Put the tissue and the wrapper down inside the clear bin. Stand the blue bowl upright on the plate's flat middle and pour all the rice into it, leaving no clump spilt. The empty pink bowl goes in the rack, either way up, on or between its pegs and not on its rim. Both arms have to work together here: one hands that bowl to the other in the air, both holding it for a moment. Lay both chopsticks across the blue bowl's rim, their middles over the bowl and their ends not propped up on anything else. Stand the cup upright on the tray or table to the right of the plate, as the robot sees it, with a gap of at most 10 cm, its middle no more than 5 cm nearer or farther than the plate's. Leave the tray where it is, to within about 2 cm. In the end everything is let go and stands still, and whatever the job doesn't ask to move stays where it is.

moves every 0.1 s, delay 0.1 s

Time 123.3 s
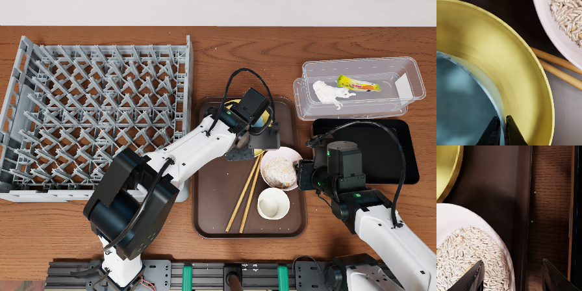C570 R557692303478581554598520509040 L520692316523596517504517401004

hold
R500500500500500500460 L500500501500500500540
R500500500500500500460 L499500500500500500540
R500500500500500500486 L499500500500500500523
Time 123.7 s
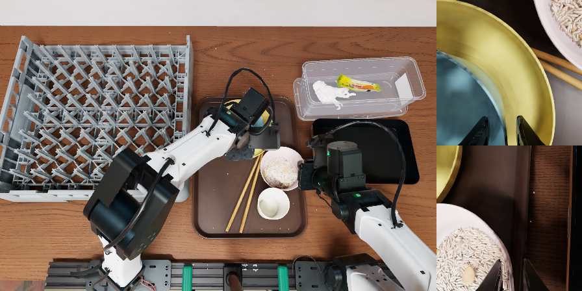C570 R558692303479581554598520509010 L520692316523596517504517402030

hold
hold
hold
L500476503502500498500
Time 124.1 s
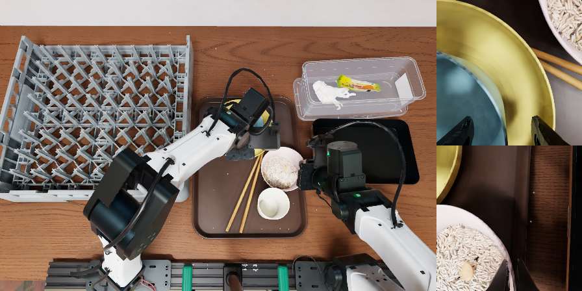C570 R558692303479581554598520509005 L520692316523596517504517402042

L502451506505500496500
L499432506505499496500
L500414510508499493500
L490422507506490496500
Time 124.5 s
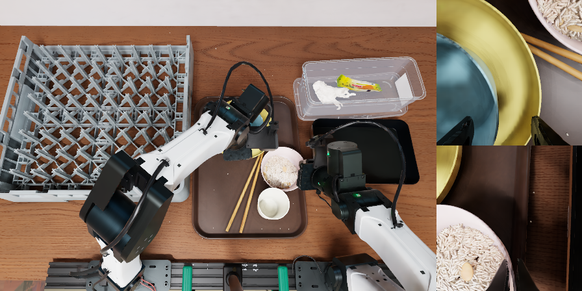C570 R558692303479581554598520509005 L517685314520597513504513401042

L479440502501482501500
R499478508503500502496 L472456495495472504500
R499457516505500505496 L470462494493465504500
R499437520507500505496 L469457496494461502500
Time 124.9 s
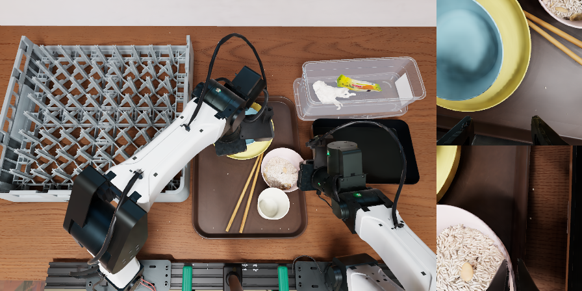C570 R558691301479584550598519508005 L508671311509599507522505403042

R497421527511499505496 L467454498496459500500
R495425527509495501496 L461451503502458494500
R494437526506493498496 L456450505507458488500
R492454532506485493496 L450450504511460483500
